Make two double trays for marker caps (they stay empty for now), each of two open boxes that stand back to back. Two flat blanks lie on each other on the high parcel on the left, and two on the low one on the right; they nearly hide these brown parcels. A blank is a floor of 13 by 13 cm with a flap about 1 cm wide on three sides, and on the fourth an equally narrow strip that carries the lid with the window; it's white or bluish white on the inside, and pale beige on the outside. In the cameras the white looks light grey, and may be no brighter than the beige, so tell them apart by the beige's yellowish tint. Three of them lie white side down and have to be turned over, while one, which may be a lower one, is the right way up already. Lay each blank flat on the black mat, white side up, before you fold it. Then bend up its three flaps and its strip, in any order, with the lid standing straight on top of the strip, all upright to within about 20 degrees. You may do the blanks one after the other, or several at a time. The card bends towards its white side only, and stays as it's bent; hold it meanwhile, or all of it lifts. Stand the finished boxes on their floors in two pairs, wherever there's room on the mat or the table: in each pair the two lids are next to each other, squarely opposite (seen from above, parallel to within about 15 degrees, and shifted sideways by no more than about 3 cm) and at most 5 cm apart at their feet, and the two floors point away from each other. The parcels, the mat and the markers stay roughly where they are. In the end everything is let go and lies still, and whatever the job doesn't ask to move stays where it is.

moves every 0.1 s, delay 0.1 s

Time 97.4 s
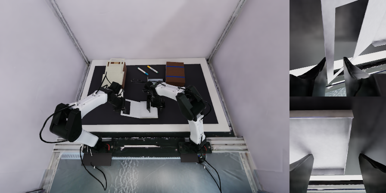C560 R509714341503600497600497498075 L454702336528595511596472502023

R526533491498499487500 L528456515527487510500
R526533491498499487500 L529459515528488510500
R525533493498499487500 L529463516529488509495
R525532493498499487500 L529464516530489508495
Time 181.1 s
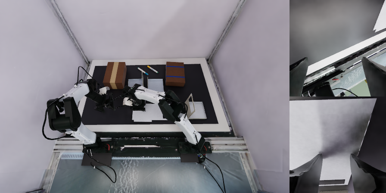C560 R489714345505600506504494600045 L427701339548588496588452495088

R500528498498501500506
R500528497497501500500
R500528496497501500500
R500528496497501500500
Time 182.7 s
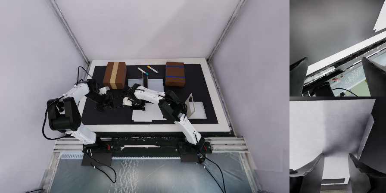C560 R489714345505600506504494600039 L427701339548588496588452495088

R501472498
R500476496500501501500
R500482486499502501513
R499483477498502502513
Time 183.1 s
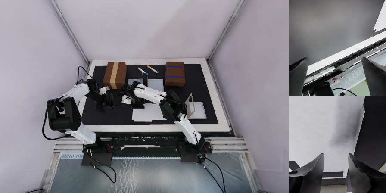C560 R488708345505600506504494600040 L427701339548588496588452495088

R495484465497503504528
R495485455496502505520
R495487453496502507529
R493490456497502508517
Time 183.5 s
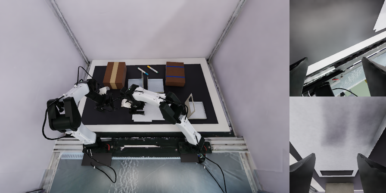C560 R488708336508600502504498600072 L427701339548588496588452495088

R493498468498502508517
R494505477499502507507
R496509487500502506505
R498509492500501505500
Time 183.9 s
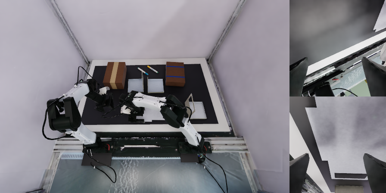C560 R488710327506600499503501600090 L427701339548588496588452495088

R497503496501501505500
R497499496501501505500
R497498496500501504500
R498499495500501503500
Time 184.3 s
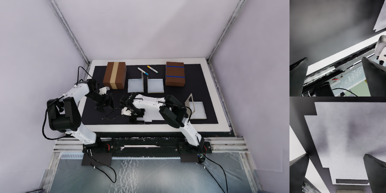C560 R488714326506600499504501600091 L427701339548588496588452495088

R500502493499501503500
R500504492498501502500
R501507491497500502500
R501507490496500502500
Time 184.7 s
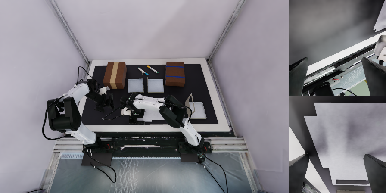C560 R488714326505600499504501600091 L427701339548588496588452495088

R502510490495501501500
R502513490494501501500
R503515489493501501500
R503515489493501501500
R503515489493501501500
R502515489493500501500
R502515488493500501500
R502515488493500501500
R502515488493501501500
R502515489493501501500
R502515488493501501500
R502516495496500501488
R502517501498500501488
R502517502502500501490
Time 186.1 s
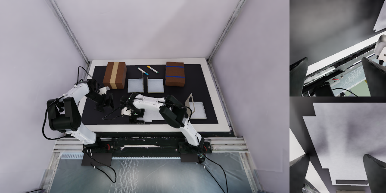C560 R488714326505600499504500600089 L427701339548588496588452495088

R502516500505500501500
R503515498503500500500
R504514499501500500500
R504513497497501500493
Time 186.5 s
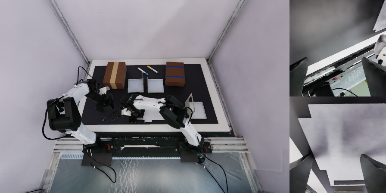C560 R488715327505600504503496600079 L427701339548588496588452495088

R503513495495501501493
R504513491493500500489
R505512487490500500493
R505510487485500500490
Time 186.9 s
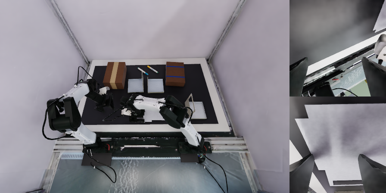C560 R488715327505600504504496600072 L427701339548588496588452495088

R505509487480500500491
R503510494483500501494
R500512501488501501500
R500514500498501501513
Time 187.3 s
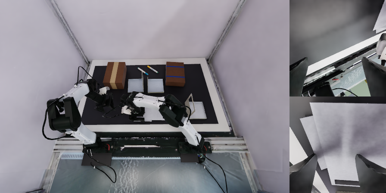C560 R487714327504600494505506600062 L427701339548588496588452495088

R499516499505501501514
R501519495508500500511
R503521495509499500500
R506524492501499499494
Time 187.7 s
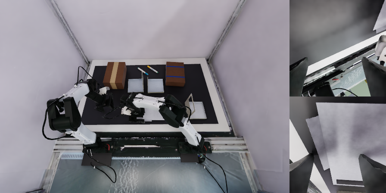C560 R488714325505600497504503600074 L427701339548588496588452495088

R509526489493500498494
R509525488490500498495
R509527485486500498494
R509529485481500498495
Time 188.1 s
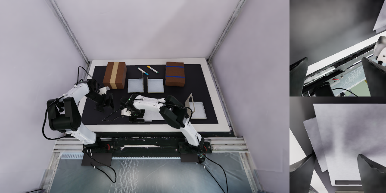C560 R488715326505600501503499600069 L427701339548588496588452495088

R508528488480500498491
R507528489480500498494
R507529489482500499500
R506529491485500499500
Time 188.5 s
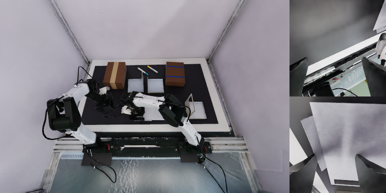C560 R488714327504600494504506600061 L427701339548588496588452495088

R504528492488500499500
R503527494490500499500
R503527495491500500500
R503527495492499500500
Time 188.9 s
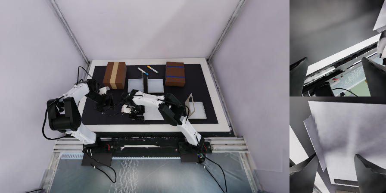C560 R488713327504599490505510599059 L427701339548588496588452495088

R503527495492499500500
R503528495493499500500
R503528495493499500500
R503528495493499500500
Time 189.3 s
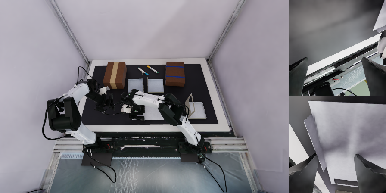C560 R488713327504599489505511599059 L427701339548588496588452495088

R503528495493499500500
R503528495493499500500
R503528495493499500500
R501524494502500501513
R499519493511501502513
R503522488508500500511
R507524488503500498500
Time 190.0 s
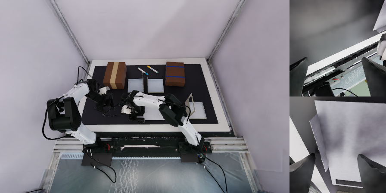C560 R488713326503599490504509599070 L427701339548588496588452495088

R507525490495501498495
R507528491491501498495
R508530490490501498490
R508532487490501498493
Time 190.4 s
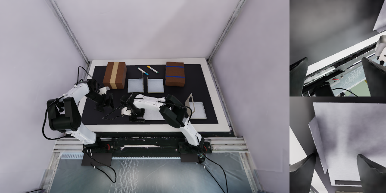C560 R488714326504600498503501600067 L427701339548588496588452495088

R507531488488501498490
R506531489486500498494
R505527491488500498495
R504524491490500499500
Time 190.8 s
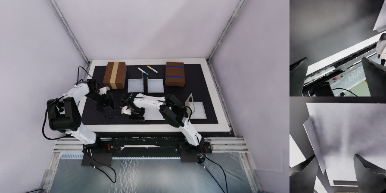C560 R488714327504600498504502600056 L427701339548588496588452495088

R504524491491500499500
R504525491491500499500
R504525491491500499500
R504525491491500500500
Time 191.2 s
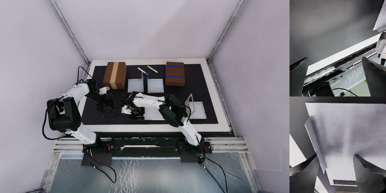C560 R488714327504600497504503600056 L427701339548588496588452495088

R504525491491500500500
R504525491491500500500
R504525491491500500500
R504525491492500500500
R504510494495500500509
R503495496498501501509
R504491497500501501507
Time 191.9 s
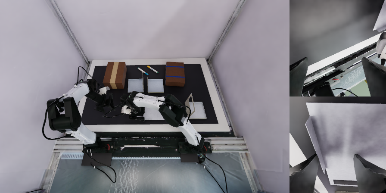C560 R488714327504600495504504600060 L427701339548588496588452495088

R505488500504501500500
R505479499505501500513
R506470498507501500513
R505467498506504502509
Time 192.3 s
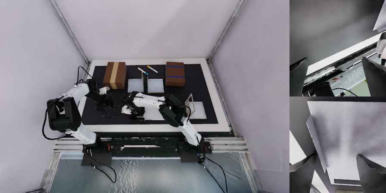C560 R488714327505600496505504600071 L427701339548588496588452495088

R504465497504507503500
R511468499504518504500 L500500501500499500500
R519471501503528504500 L499501501500498501500
R534477503503540504489 L504502503500496504500
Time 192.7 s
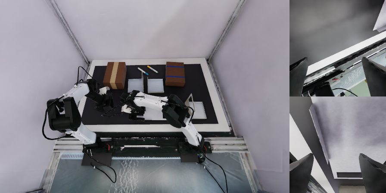C560 R488708327504600499512500599075 L427701339548588496588452495088

R547484506503549504489 L509504505500493507500
R554490507503554503485 L523506507500491513500
R552493507503555504492 L535507507500490519500
R549495507504554504488 L549508504501490524500
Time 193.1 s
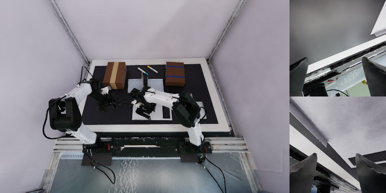C560 R503705328505600497553499585061 L432701340543590495590457500088

R549496506504553503492 L556507503502490527500
R549497506504553503488 L558506504504491527500
R549498507504552503492 L559504508505491527500
R548501507505549503489 L556508514506492525500
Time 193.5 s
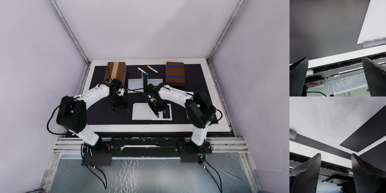C560 R519705330505600496588498548048 L453703337521598494598479497088

R546502508505546503493 L553511513505494523500
R536508507505536503492 L540516510504495517500
R528513506505528503500 L529519510504497512500
R515517503504516502500 L512519508503497508500
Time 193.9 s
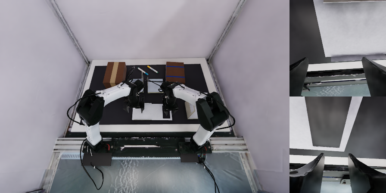C560 R533707332503600496600497510038 L472706338506600497600494495088

R507518500503508502500 L502518509504498505500
R501513500503503502500 L498513508504499503500
R501510499502502501500 L498509507504499502500
R502510497 L496510506503499503500
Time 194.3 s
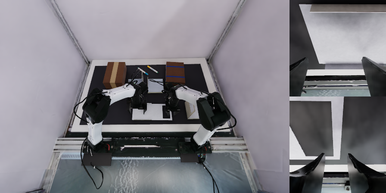C560 R536711333502600497600498498036 L475711338501600496600499496088

R502511496 L495512504503499504500
R504512494 L491516502502499506500
R504512494 L488519501502499507500
R505512494499502499500 L484520500501499509500
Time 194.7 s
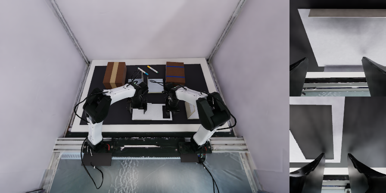C560 R536713333502600498600498498036 L476712339501600497600499497088

R505512495 L484520500501500510500
R505510495 L487515502502500508500
R505508495 L488513502502500507500
R505506496 L487513502502500507500
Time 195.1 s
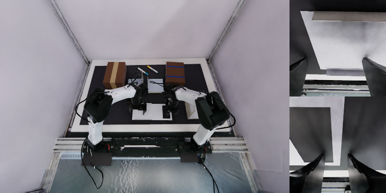C560 R536714333502600498600498498036 L474714338498600496600502497088

R504506496 L488513502502500507500
R505506496 L488513502502500507500
R504505496 L488513502502500507500
R504504496 L488513502502500507500
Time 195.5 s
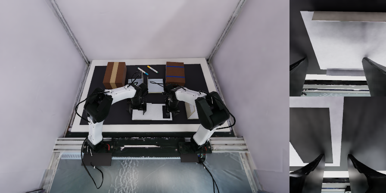C560 R536715333502600498600498497036 L474714338498600496600502497088

R504504496 L488513502502500507500
R504504496 L493514502502501505491
R504504496 L498515503502502502491
R504504496 L499514503502501499493
R504504496 L498514503501501495500
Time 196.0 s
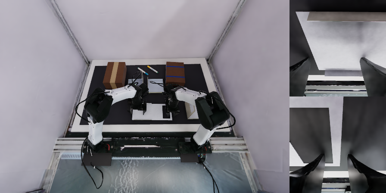C560 R536715333502600498600498497036 L475714338499600497600501496080

R504504496 L497513502501500497500
R504504496 L496511501502500500500
R504504496 L495511502502500504492
R504504496 L493511502502500505492
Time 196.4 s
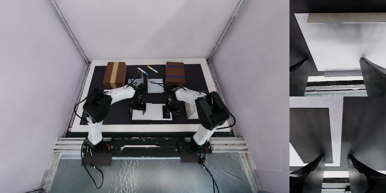C560 R536715333502600498600498497036 L475715338503600496600496497079

R504504496 L488510502502500508488
R504504496 L484509500501500511493
R504504496 L483508500502500516489
R504504496 L483507502502499520491
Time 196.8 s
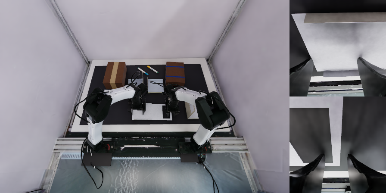C560 R536715333502600498600498497036 L476715338504600496600496496071

R504504496 L491508505503500517495
R504504496 L499509507504501513500
R504504496 L497511507504501504512
R504504496 L496513508504501496512
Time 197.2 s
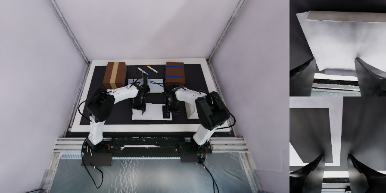C560 R536715333502600498600498497036 L475714338493600496600507495063

R504504496 L492516505503500494510
R504504496 L492518502502500492500
R504504496 L488520500501500501494
R504504496 L483522497500499508494
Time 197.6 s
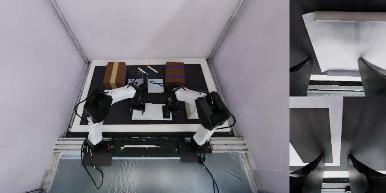C560 R536715333502600498600498497036 L474714338498600497600502496073

R504504496 L483521497500500511495
R504504496 L480522498500500516494
R504504496 L480523498500500520494
R504504496 L483523500501500522491
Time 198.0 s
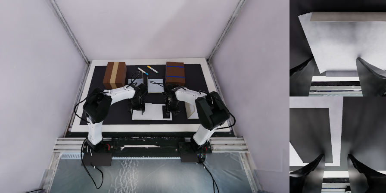C560 R536715333502600498600498497036 L475714338500600497600499496065

R504504496 L483522502502499522494
R504504496 L484523502502499520495
R504504496 L485523503503500516500
R504504496 L487523504503500514500
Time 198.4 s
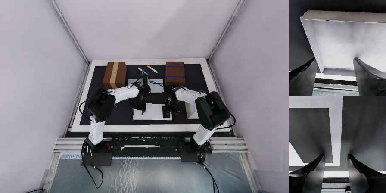C560 R536715333502600498600498497036 L476714338493600496600507496058

R504504496 L489522505503500512500
R504504496 L491522506503500511500
R504504496 L491522506503500510500
R504504496 L491522506504500509500
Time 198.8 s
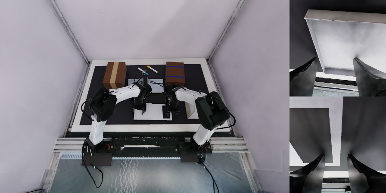C560 R536715333502600498600498497036 L476713338489599496599511496057

R504504496 L491522506504500509500
R504504496 L491522505504500508500
R504504496 L491522506504500508500
R504504496 L491522506504500508500
R504504496 L491522505504500508500
R504504496 L491522506504500508500
R501503496 L493521506504501500510
R498501496500502500500 L494520507504502492510
R498501496500502500488 L485524504503502493516
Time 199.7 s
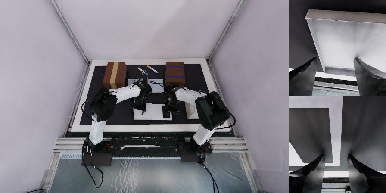C560 R536715333502600498600498497036 L475713338489599496599511496062

R499501496499501500488 L480527500501502495510
R500501496499501500480 L477529498500501503507
R499501497500500500488 L474532496500501509500
R499501496499500500487 L475530496500501512500
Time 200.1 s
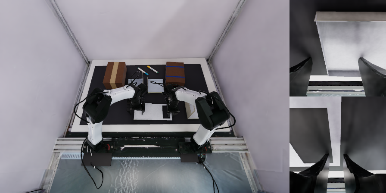C560 R537715333502600498600498496022 L474714338500600497600500496075

R499501496499500500494 L475530496499501513500
R498499495499500501495 L475530496499501513500
R498496495 L475530496499501513500
R497491495498499504500 L475530496499501513500
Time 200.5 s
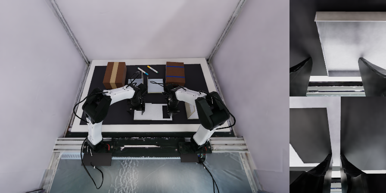C560 R537715333502600498600498495012 L474714338500600498600500496075

R496487495498499506500 L475530496499501513500
R495484497499498510505 L475530496499501513500
R492482499500498514500 L475530496499501513500
R490483500501497518500 L475530496499501513500
R488484502503497521500 L475530496499501513500
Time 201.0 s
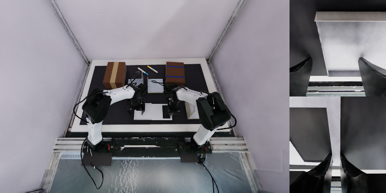C560 R537714333498600497600502495012 L474714338500600498600500496075

R487491501503497523514 L475530496499501513500
R486496501502497525512 L475530496499501513500
R484495499501498524510 L475530496499501513500
R485492500501498522500 L475530496499501513500
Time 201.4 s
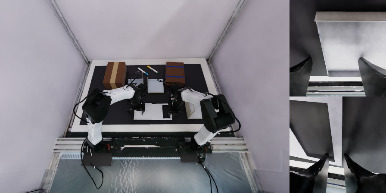C560 R536713332483599497598516494023 L474714338500600498600500496075

R485484502502500516500 L475530496499501513500
R484479501501500511500 L475530496499501513500
R482468503506503506500 L475530496499501513500
R480458505510506502500 L475530496499501513500
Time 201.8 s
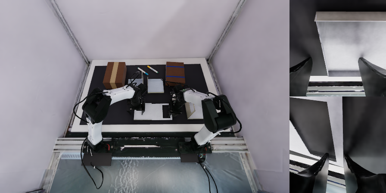C560 R535713331472596496596527491023 L474714338500600498600500496075

R474447507517508498500 L475530496499501513500
R469443510521510495500 L475530496499501513500
R461443512524510495500 L475530496499501513500
R456445513526511497500 L475530496499501513500
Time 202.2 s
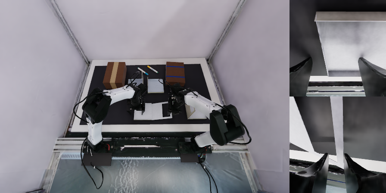C560 R532702331483598512598518491024 L474714338500600498600500496075

R452450515527510498500 L475530496499501513500
R461454518529511495500 L475530496499501513500
R466458521531511494494 L475530496499501513500
R468461519532511493494 L475530496499501513500
